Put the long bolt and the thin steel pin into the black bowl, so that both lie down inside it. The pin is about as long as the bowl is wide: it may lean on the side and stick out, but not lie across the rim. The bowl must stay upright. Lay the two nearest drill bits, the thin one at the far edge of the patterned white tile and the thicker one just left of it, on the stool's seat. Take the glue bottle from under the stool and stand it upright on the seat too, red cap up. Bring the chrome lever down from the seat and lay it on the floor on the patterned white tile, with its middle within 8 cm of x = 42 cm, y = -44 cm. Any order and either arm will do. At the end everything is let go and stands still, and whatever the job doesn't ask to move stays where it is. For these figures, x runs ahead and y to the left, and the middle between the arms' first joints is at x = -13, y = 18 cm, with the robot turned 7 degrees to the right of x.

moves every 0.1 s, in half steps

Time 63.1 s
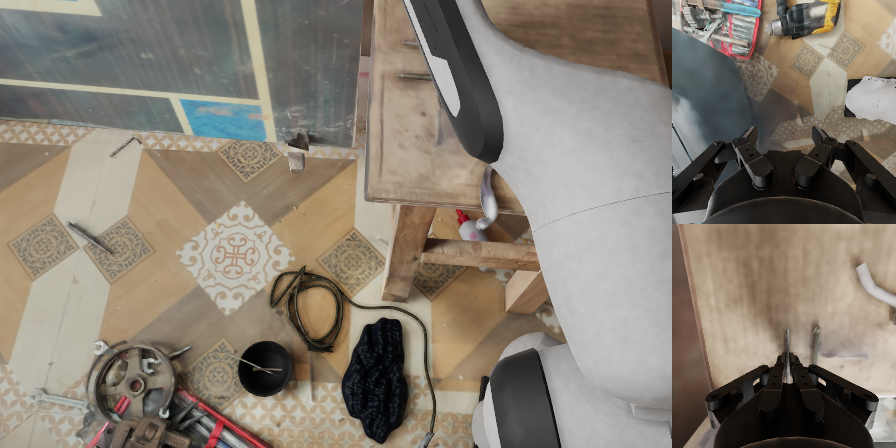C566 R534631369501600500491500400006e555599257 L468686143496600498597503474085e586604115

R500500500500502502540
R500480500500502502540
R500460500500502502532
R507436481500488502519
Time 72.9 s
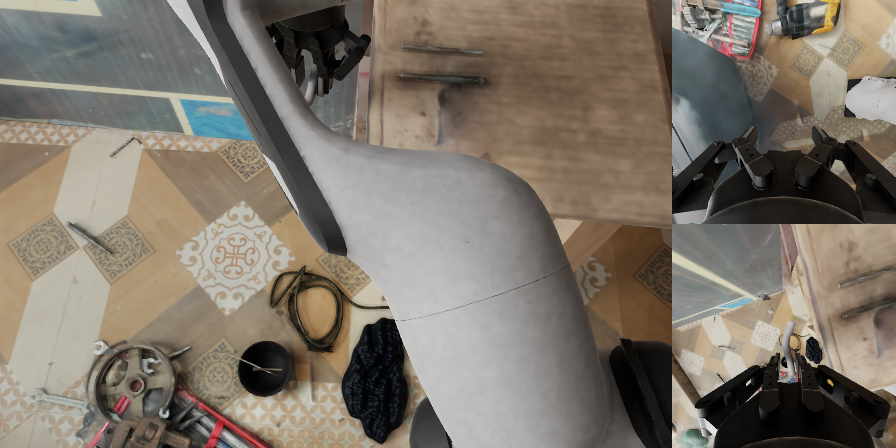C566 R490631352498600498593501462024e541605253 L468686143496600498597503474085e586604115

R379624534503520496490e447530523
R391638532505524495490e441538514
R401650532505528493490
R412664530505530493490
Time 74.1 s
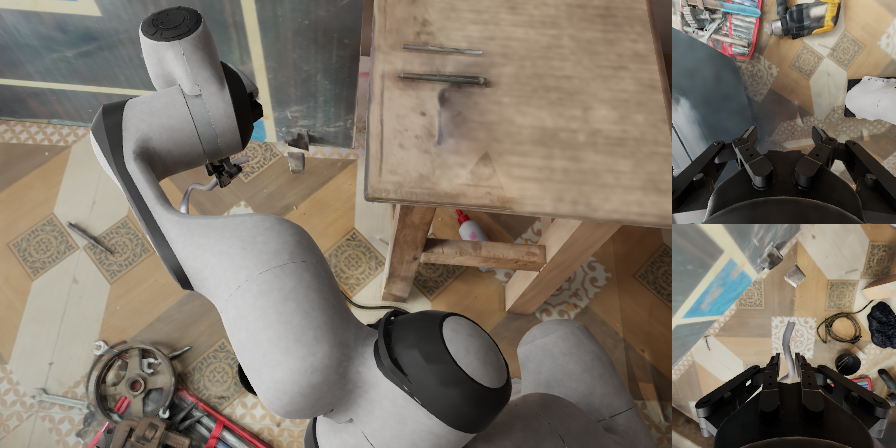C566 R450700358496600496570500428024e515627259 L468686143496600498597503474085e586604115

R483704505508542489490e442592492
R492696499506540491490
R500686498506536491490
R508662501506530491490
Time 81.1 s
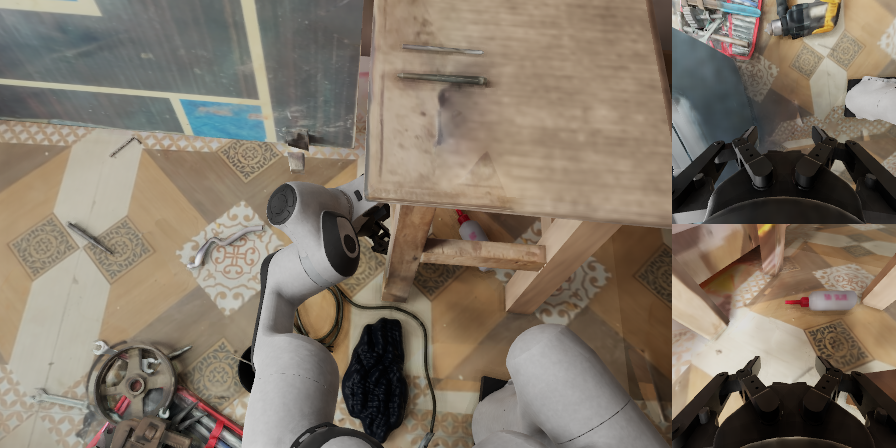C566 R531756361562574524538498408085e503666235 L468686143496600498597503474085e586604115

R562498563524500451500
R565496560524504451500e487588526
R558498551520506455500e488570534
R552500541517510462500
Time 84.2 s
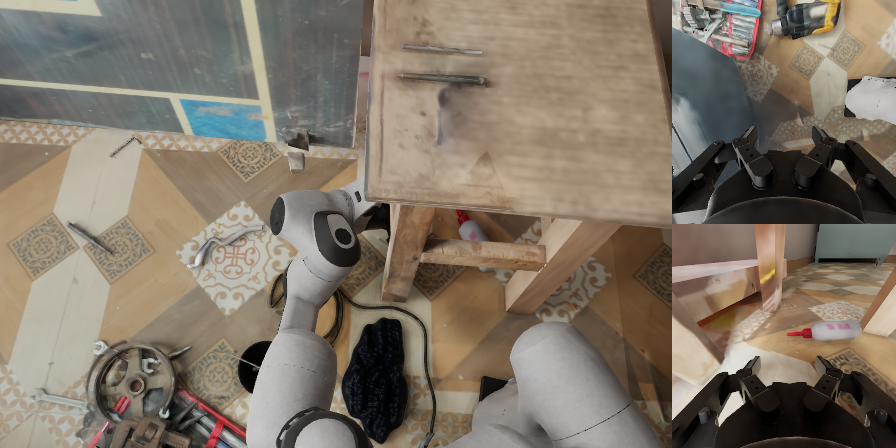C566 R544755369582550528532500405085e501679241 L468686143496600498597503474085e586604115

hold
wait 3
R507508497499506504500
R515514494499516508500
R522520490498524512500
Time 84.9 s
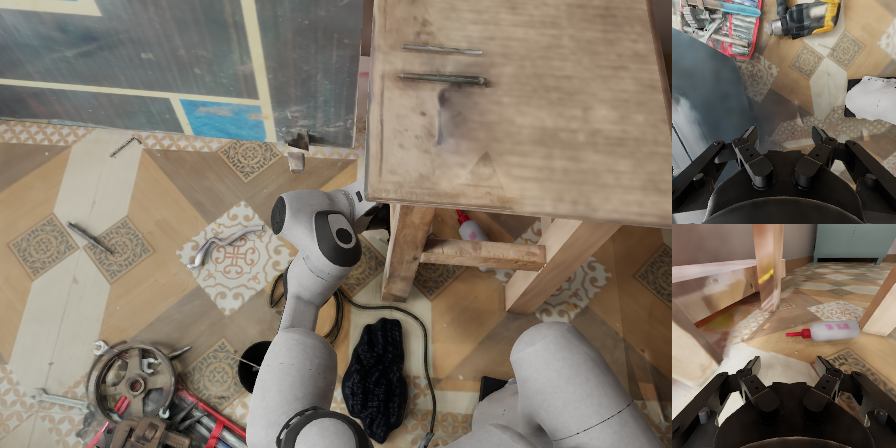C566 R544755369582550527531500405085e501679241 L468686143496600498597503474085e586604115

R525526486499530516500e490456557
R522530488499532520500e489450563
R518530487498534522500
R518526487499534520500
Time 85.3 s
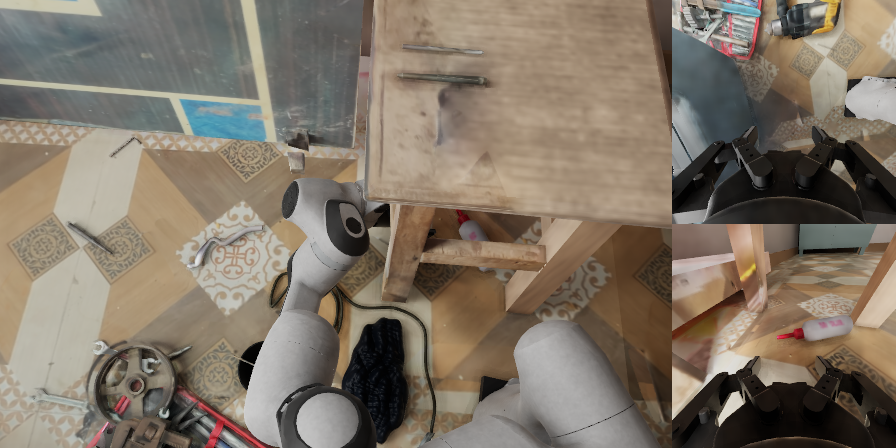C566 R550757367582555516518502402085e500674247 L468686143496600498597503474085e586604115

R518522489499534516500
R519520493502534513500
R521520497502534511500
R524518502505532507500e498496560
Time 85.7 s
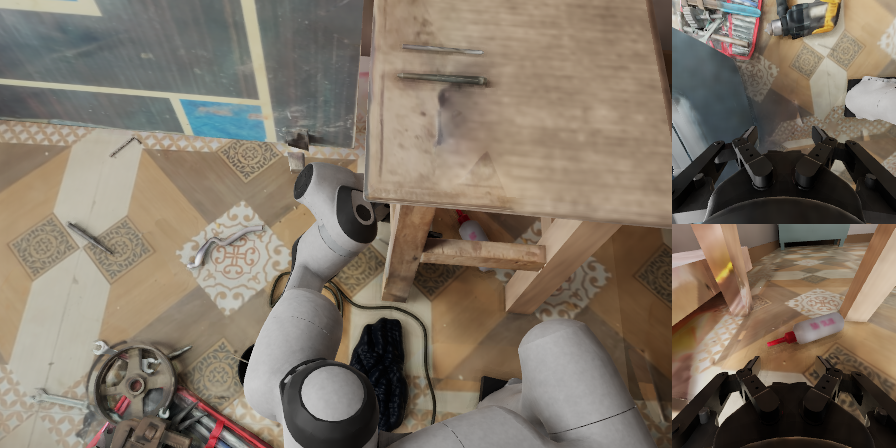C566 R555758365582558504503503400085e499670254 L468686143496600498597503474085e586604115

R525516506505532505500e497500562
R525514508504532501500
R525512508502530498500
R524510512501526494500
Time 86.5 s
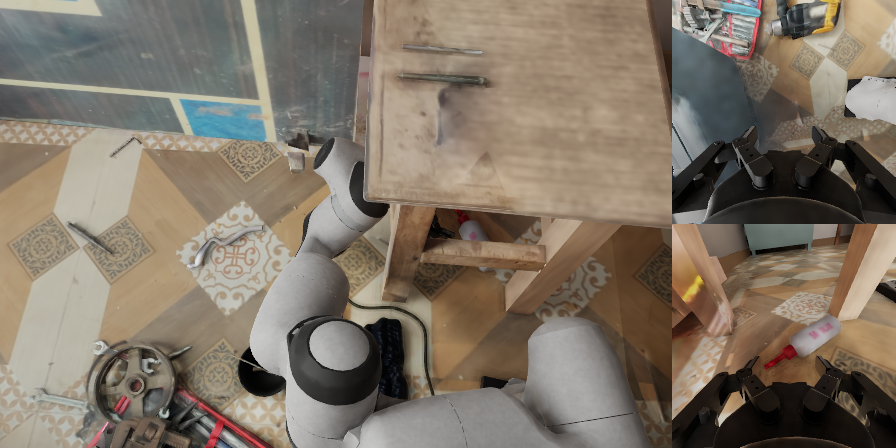C566 R564758366582555488481506402085e499670266 L468686143496600498597503474085e586604115

R512512512500510490500
R509510510499508492500
R505508509499506492500
R503508509499504492500
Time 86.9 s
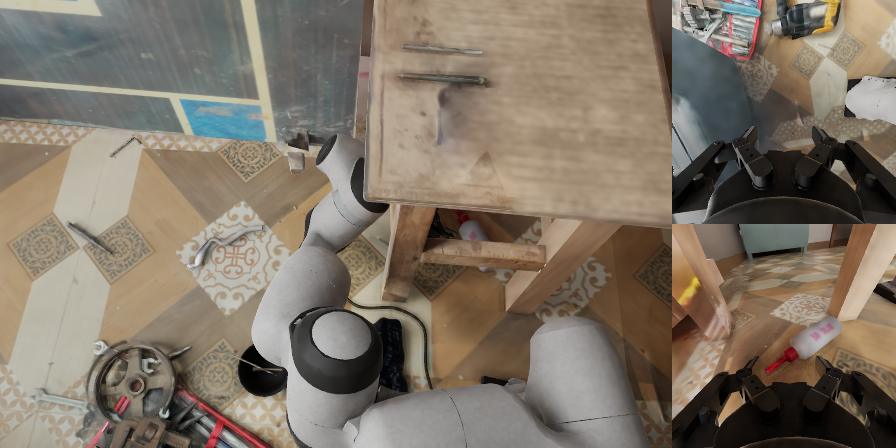C566 R565758366583554485478506403085e499670269 L468686143496600498597503474085e586604115

R501508508499502492500
R501510508501502494500
R503510509501502494500
R505508509501502494500
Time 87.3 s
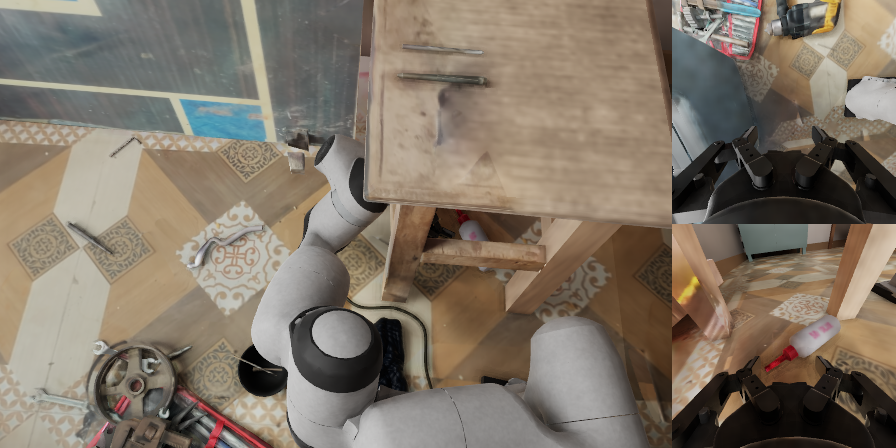C566 R565759366583554484478507403085e499671269 L468686143496600498597503474085e586604115

R507506509
R505504509
R503502505
hold
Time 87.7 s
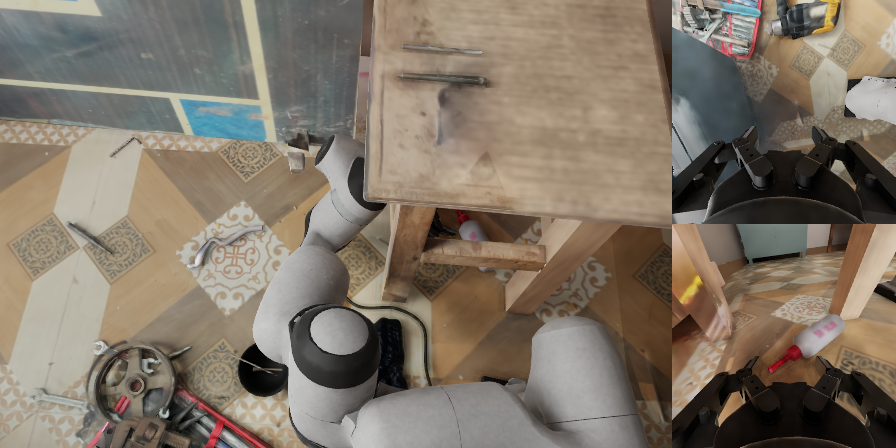C566 R566760368584551484477507403085e499674270 L468686143496600498597503474085e586604115

R496498497
R495498495
R495498495
R497498495
R497498495
R497498495
R497498495
R497498495
R499498496
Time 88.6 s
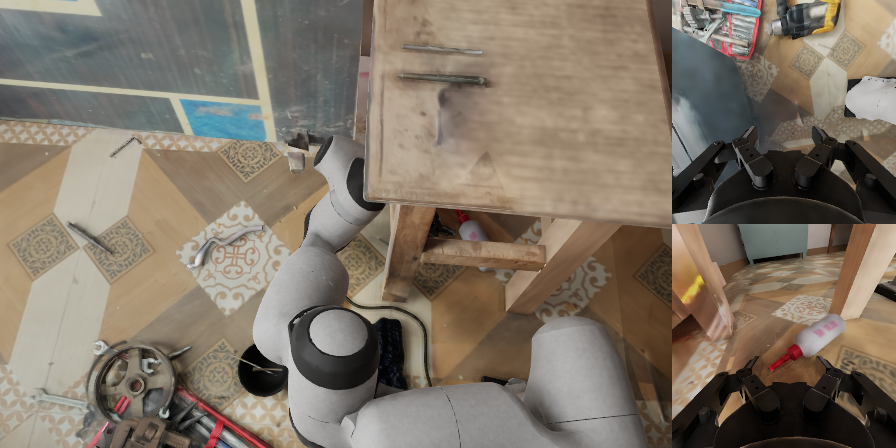C566 R565760368585551485478508403085e499674270 L468686143496600498597503474085e586604115

R499498496
R501498496
R501498496
R501498496
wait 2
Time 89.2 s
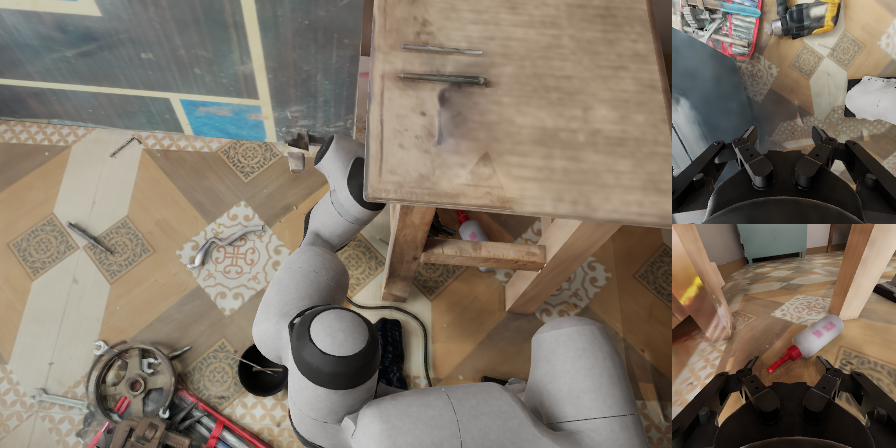C566 R565759367584552484477507403085e499673270 L468686143496600498597503474085e586604115

hold
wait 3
R503504494498494500500
R507506485498490500500
R499506482498486500500
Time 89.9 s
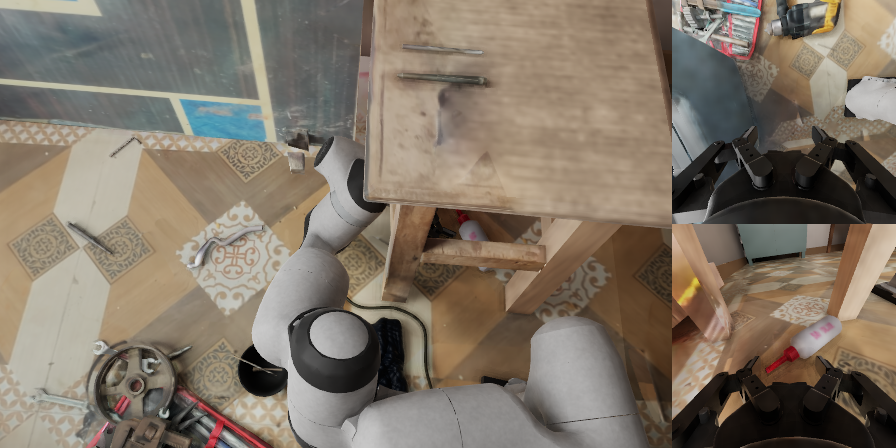C566 R566759366584551485478507403085e499673268 L468686143496600498597503474085e586604115

R489508480498482500500
R481508481498480502500e499480459
R475508482495480503500e500476464
R475506482495482503500
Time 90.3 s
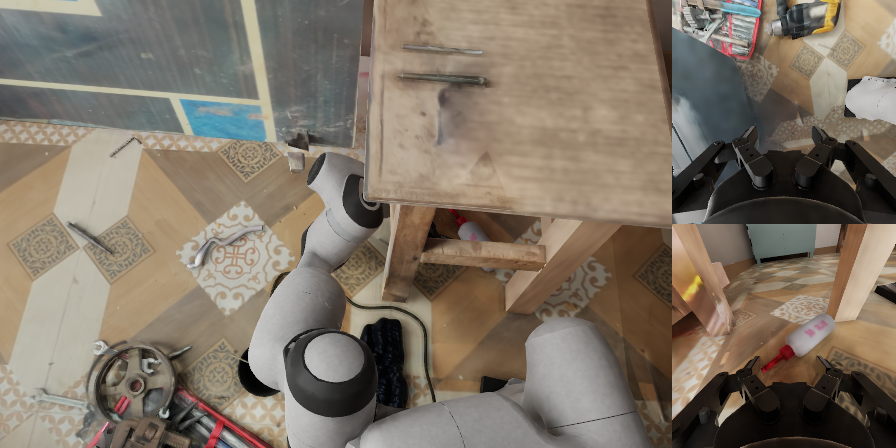C566 R563759363586551491485508401085e499673262 L468686143496600498597503474085e586604115

R477502482494484501500
R481500483492484499500
R483498483490484496500
R483498481490484496500
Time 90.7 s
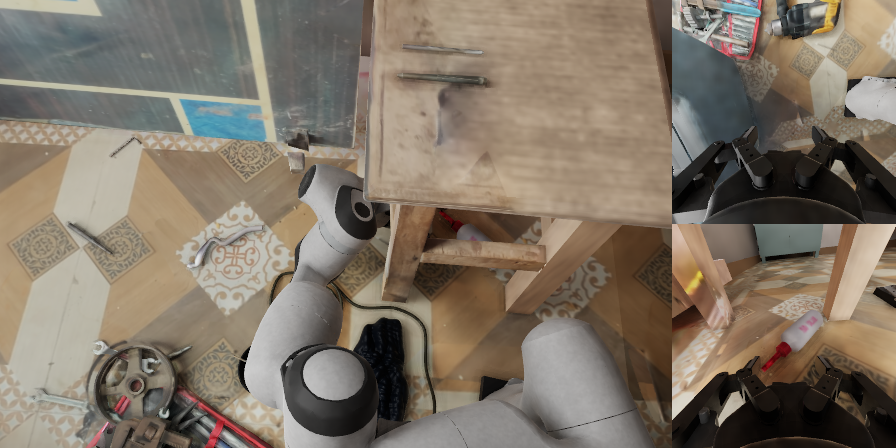C566 R559760359586551494490506401085e499670257 L468686143496600498597503474085e586604115

R483498479489486494500
R484498477489486494500
R484496477487488492500
R491496484491492494500
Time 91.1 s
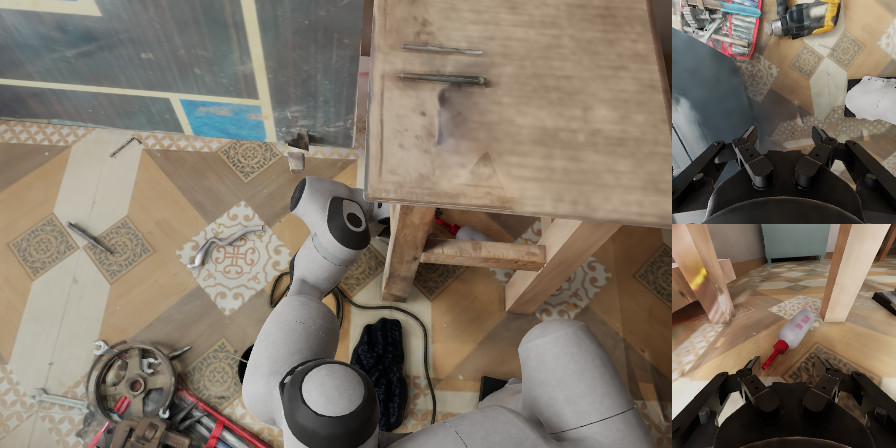C566 R556760356587550497495503400085e499670253 L468686143496600498597503474085e586604115

R496496489493494495500
R501496496492496497500
R504496499492498497500
R504496501494498497500
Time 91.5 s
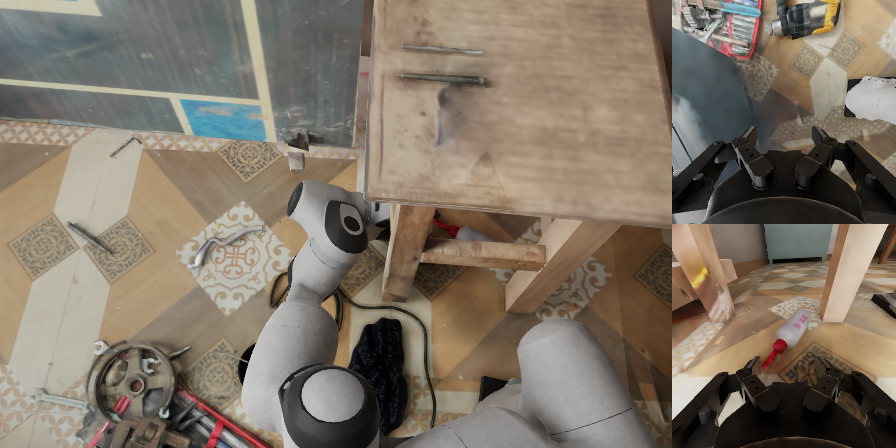C566 R555760355587549498497502400085e499669251 L468686143496600498597503474085e586604115

R504496501494498497500
hold
hold
hold
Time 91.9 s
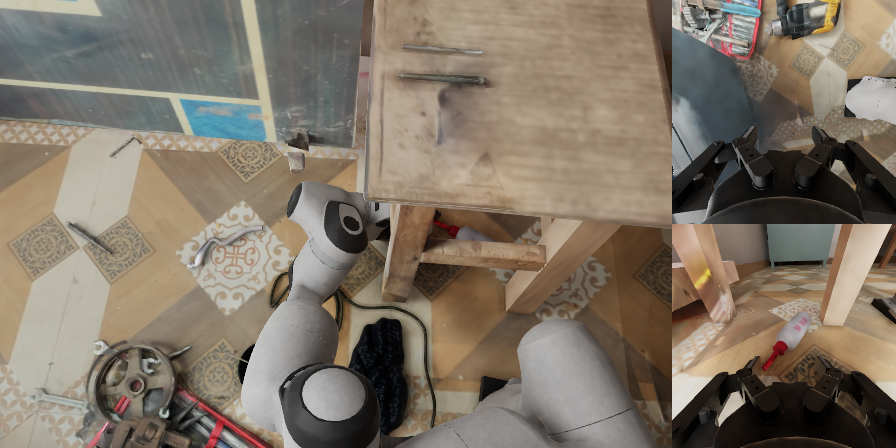C566 R556759355588548498498500400085e499669251 L468686143496600498597503474085e586604115

hold
hold
hold
hold
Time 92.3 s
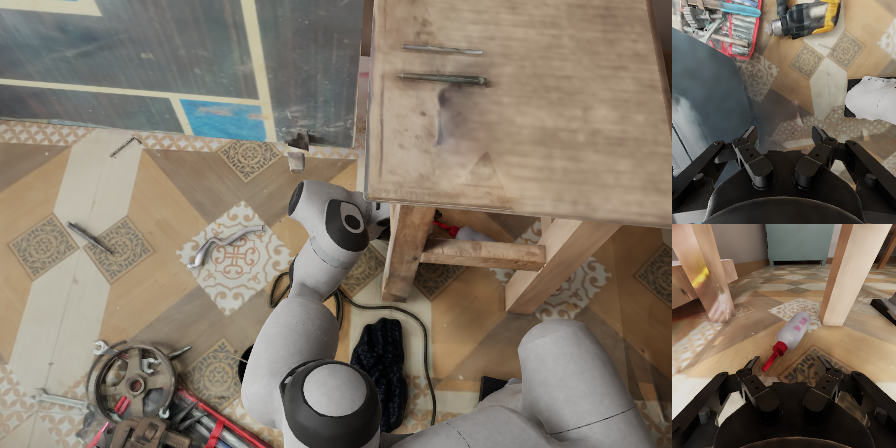C566 R556759354588548497498499400085e499668252 L468686143496600498597503474085e586604115

hold
R498502502
R498502502
R498500502
R498500502
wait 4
R509498506500502498500
R517496509500506498500
R523496510501506496500
R526494513501508496500
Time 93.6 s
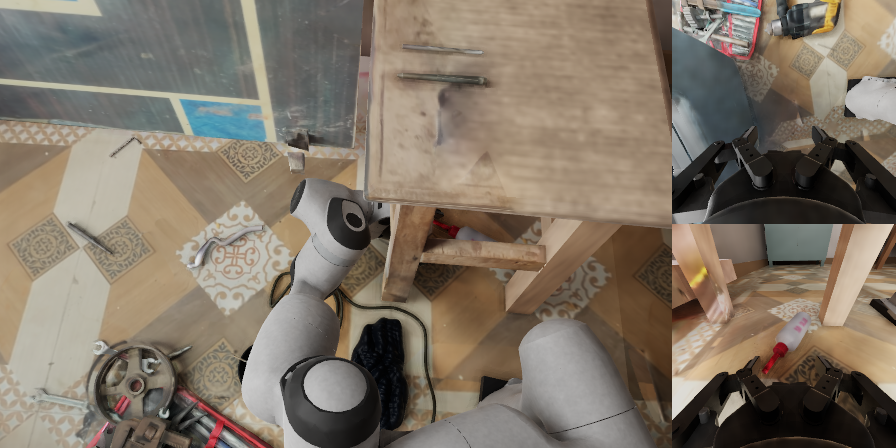C566 R557759355588548496496499400085e499668253 L468686143496600498597503474085e586604115

R518494511503506496500
R510496510
R505496507
R501496506
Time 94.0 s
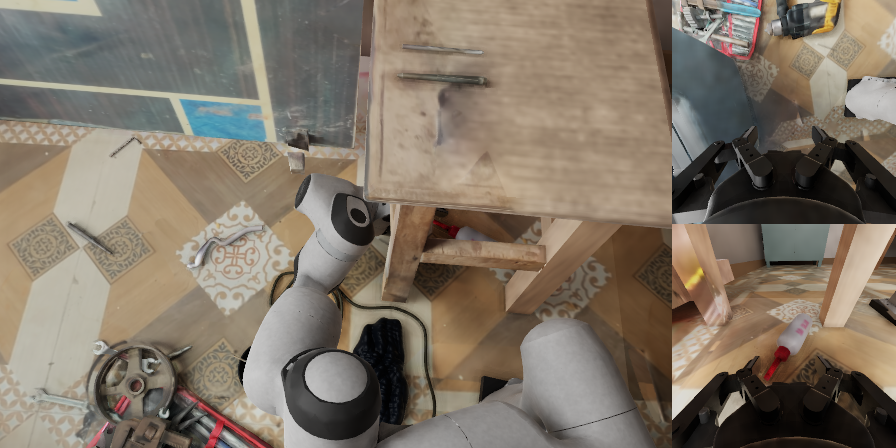C566 R559759356588548494494499400085e499668255 L468686143496600498597503474085e586604115

R501496504
R501496504
R503494505
R503496507
R503496507
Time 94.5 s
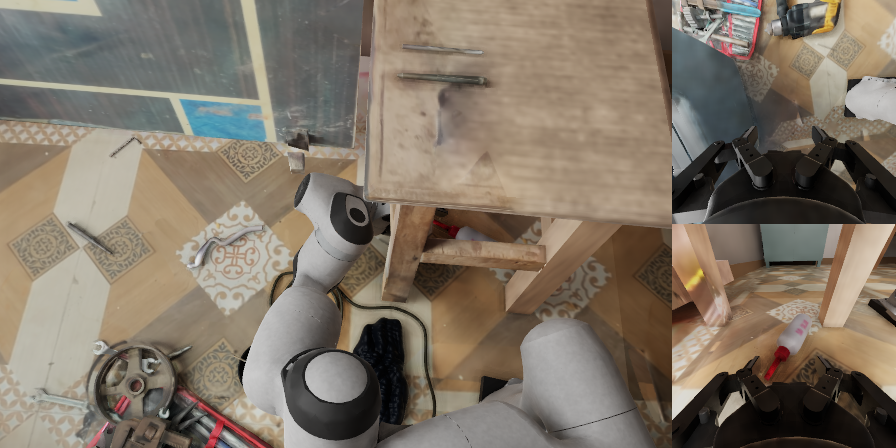C566 R559759356588548494493499400085e499668255 L468686143496600498597503474085e586604115

R503498505
R502498502
R502500500
hold
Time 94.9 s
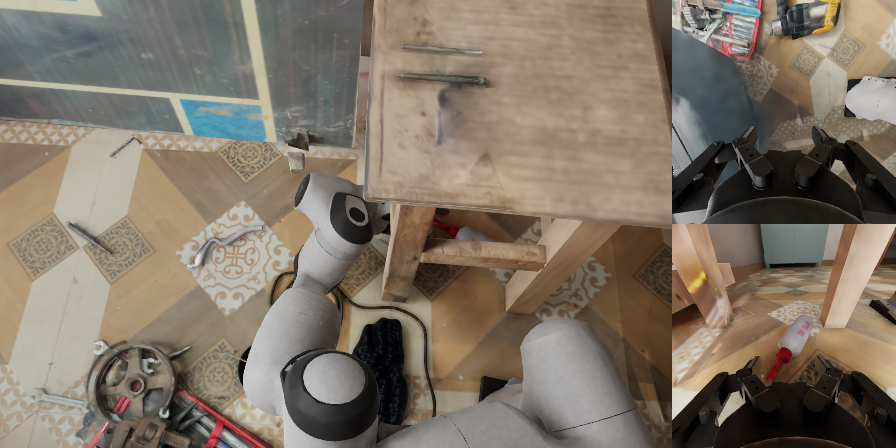C566 R559758356588546494494500400085e499669255 L468686143496600498597503474085e586604115

hold
hold
hold
hold
hold
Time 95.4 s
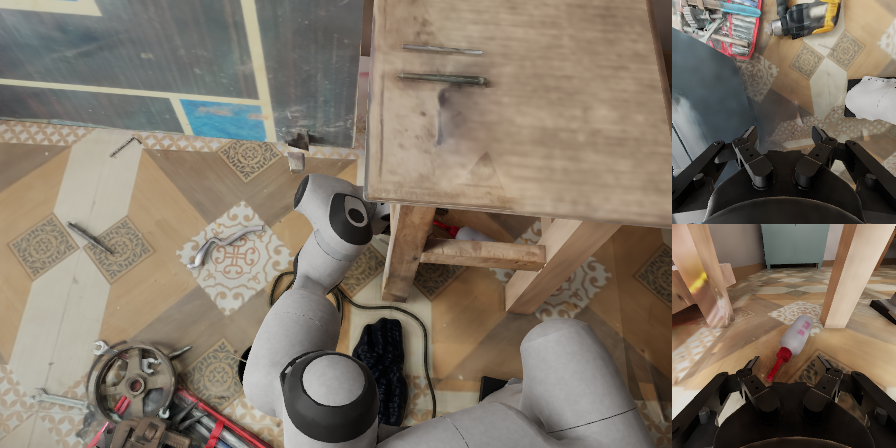C566 R559758356589546495494500400085e499670255 L468686143496600498597503474085e586604115

hold
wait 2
R502500498500500502460
R500502498500500502460
R500502498500500502460
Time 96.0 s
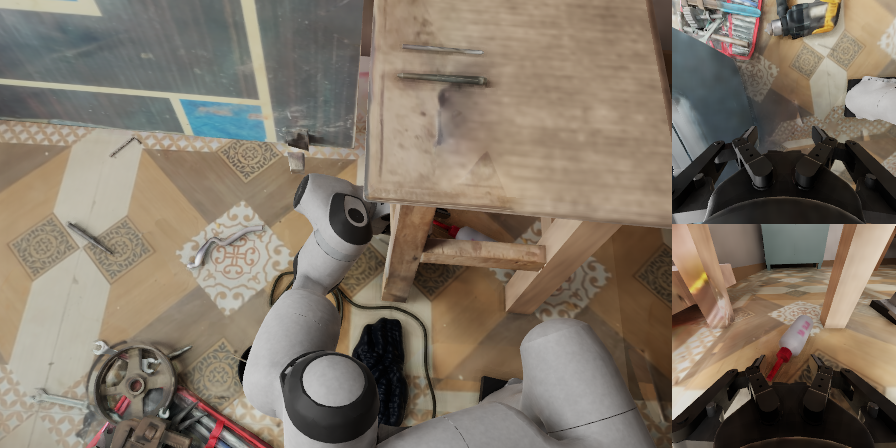C566 R559758356589546495494500400060e499670255 L468686143496600498597503474085e586604115

R500502498500500502460
R500502498500500502460
R500502498500500502460
R500502498500500502473
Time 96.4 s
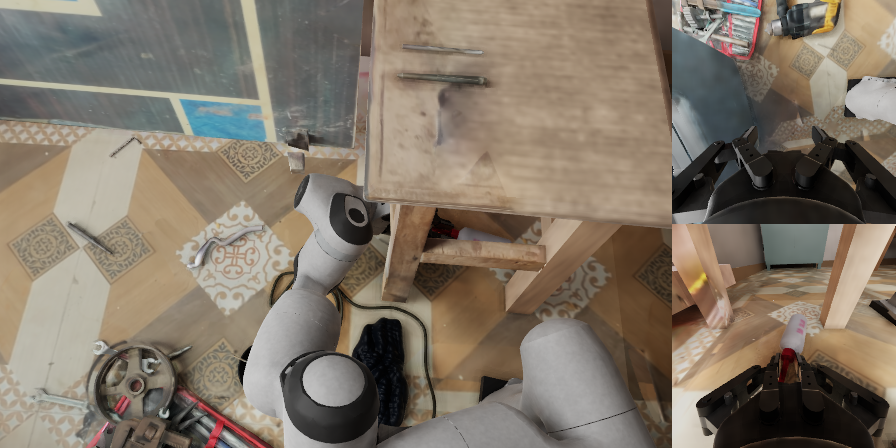C566 R559758356589546495494500400022e499670255 L468686143496600498597503474085e586604115

R498504500500500502478
R498504500500500502478
R498504500500500502478
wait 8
R498502500500500502514
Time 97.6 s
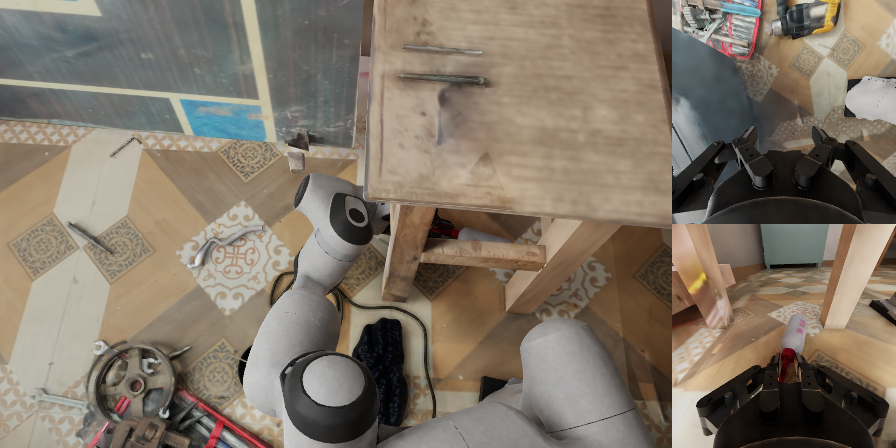C566 R559758356589546495494500400022e499670255 L468686143496600498597503474085e586604115

R498502500500500502510
R499502492498502502510
R501502484498504500500
R502498478
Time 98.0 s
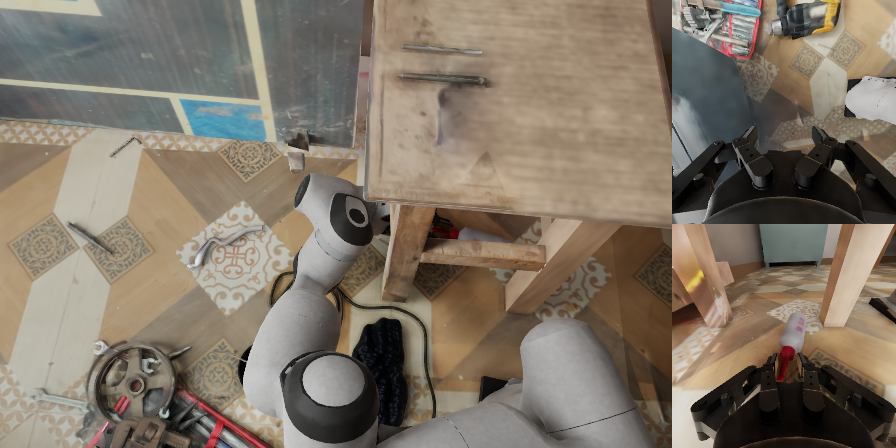C566 R559759356588547494493501400032e499670255 L468686143496600498597503474085e586604115

R502496474498506498500
R502494476498506498500
R501494480499506496500
R501492484499506496500
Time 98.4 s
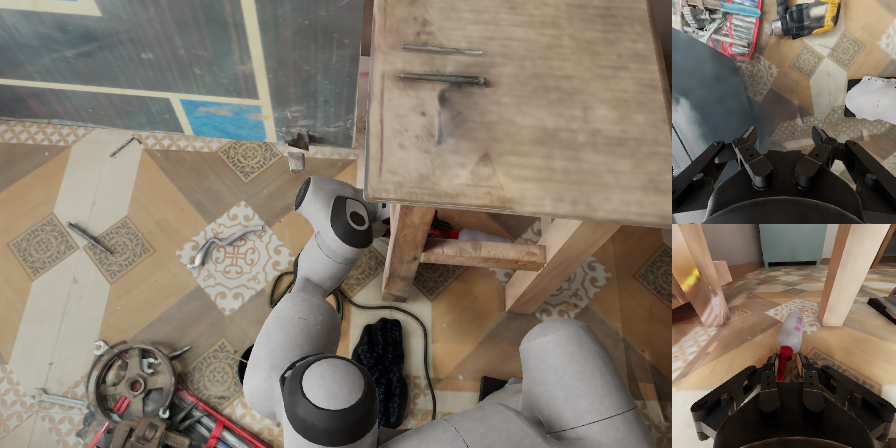C566 R559759354588547494493500400032e499670254 L468686143496600498597503474085e586604115

R500492486499506496500
R500492486498506498500
R500492488498506498500
R500494490
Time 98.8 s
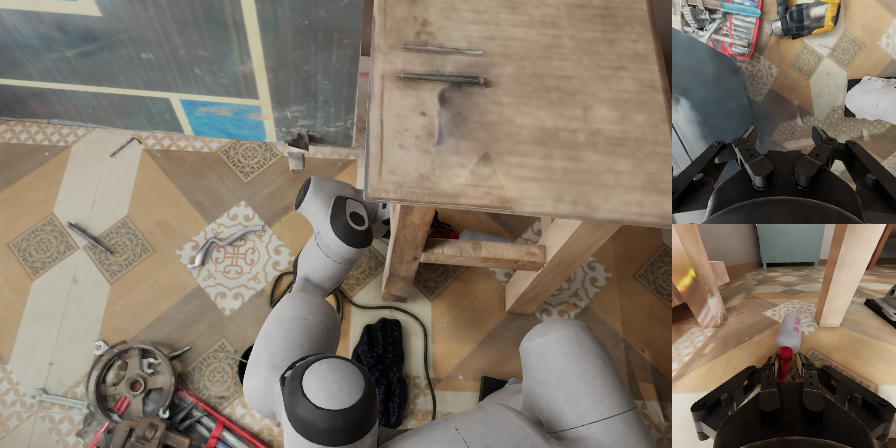C566 R559759353588547492491499400032e499670254 L468686143496600498597503474085e586604115

R499494496
R500494500
R500494502
R501494504
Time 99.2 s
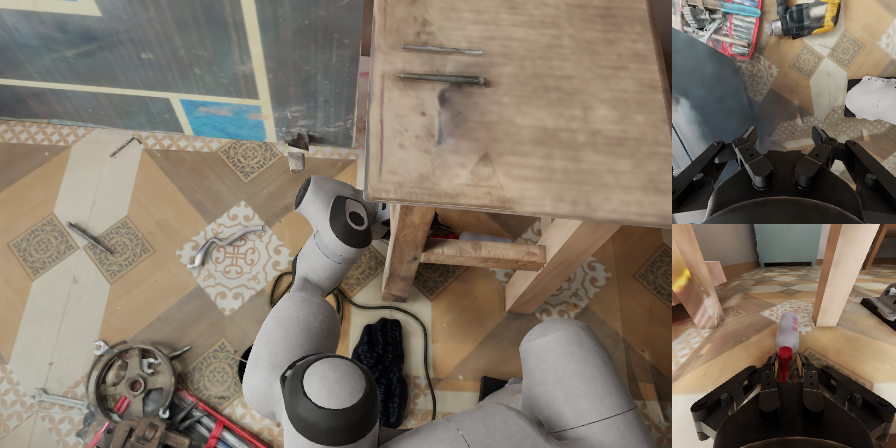C566 R559759352588547491490499401032e499669254 L468686143496600498597503474085e586604115

R501496504
R501496504
R501496504
R501496504
R499498504
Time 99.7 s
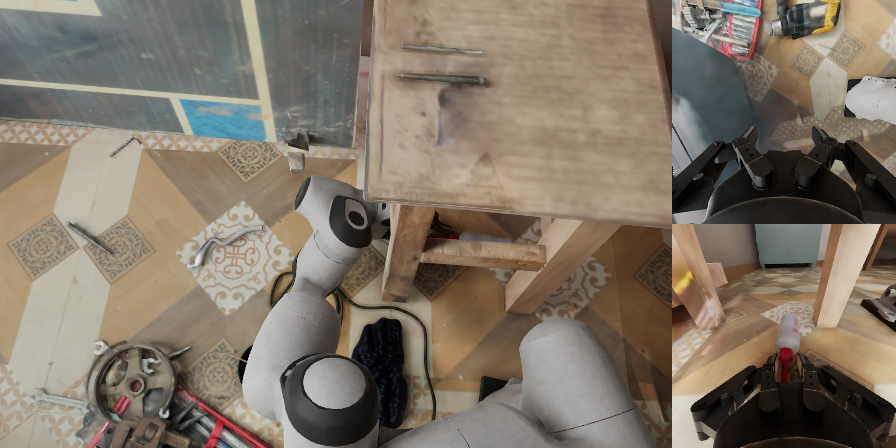C566 R559759352588546491490499400032e499669254 L468686143496600498597503474085e586604115

hold
hold
hold
hold
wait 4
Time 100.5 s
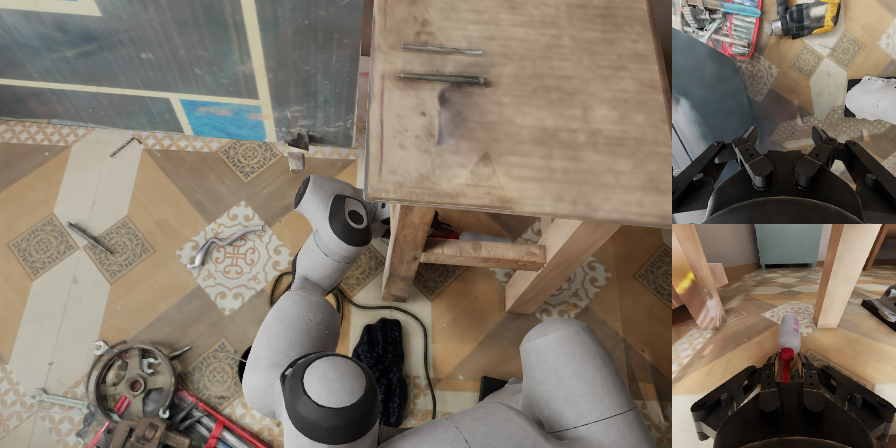C566 R559758353588546491490499401032e499669255 L468686143496600498597503474085e586604115

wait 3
R506500501
R512500502
R512500502
R512500502
R508500501
R506502501
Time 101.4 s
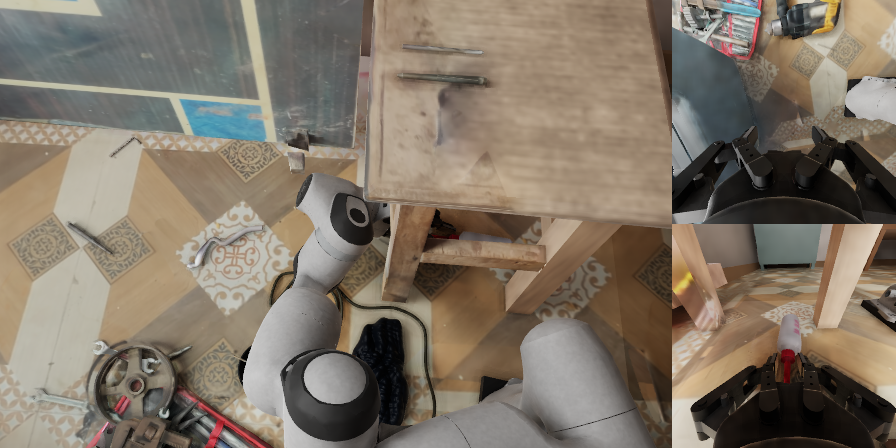C566 R560758353588546490489499401032e499669255 L468686143496600498597503474085e586604115

R506502501
R504502501
R504502501
R504502501
R504502501
R504502501
R504500501
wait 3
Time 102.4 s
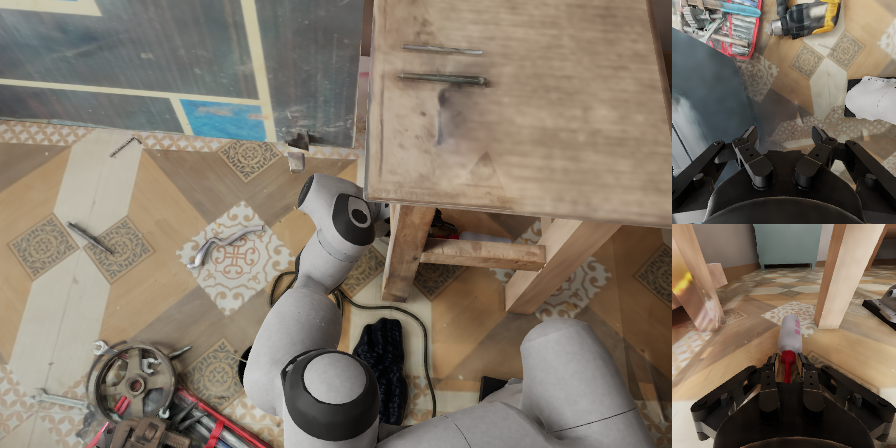C566 R561759353588546490489500401032e499669255 L468686143496600498597503474085e586604115

hold
hold
R498500498500498500468
R498500498500498500468
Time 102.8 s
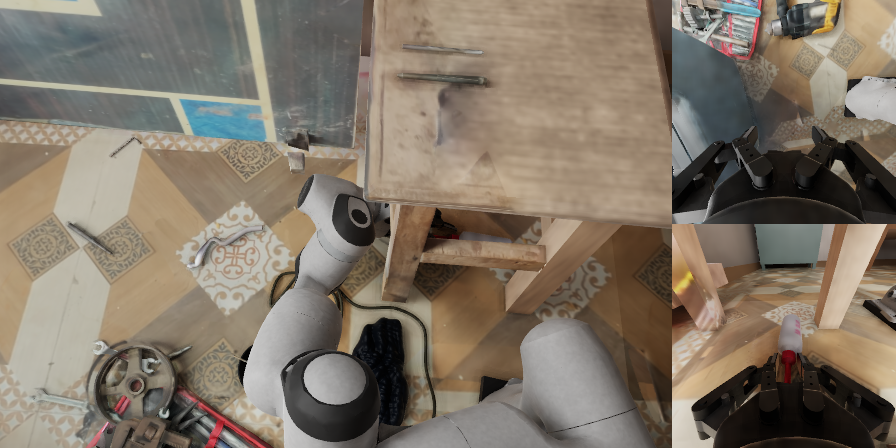C566 R561759353588546491490499401030e499669255 L468686143496600498597503474085e586604115

R500500498500500500470
R500500498500500500477
R500500500500500500478
R500500500500500500478
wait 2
R491490507500498498490
R482478511500494498490
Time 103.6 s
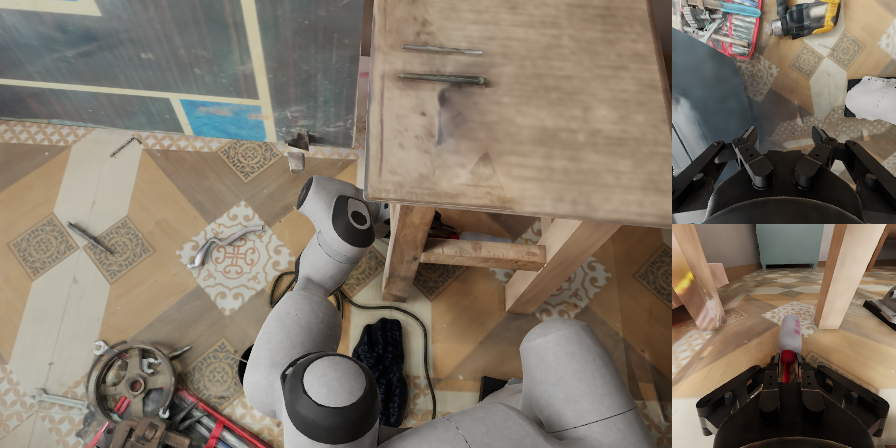C566 R560758353588546492491499400023e499669254 L468686143496600498597503474085e586604115

R460468518501488496490
R443460527501482494490
R428458528501480496490
R422460527500480498490
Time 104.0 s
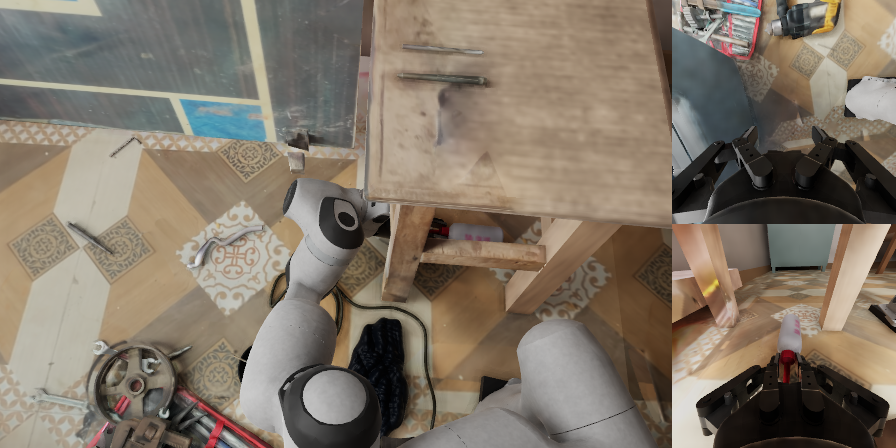C566 R553754356589545500500500400023e500668250 L468686143496600498597503474085e586604115

R419458525500482500490
R417454522499486504490
R418448518497490508490
R419444513496494511490
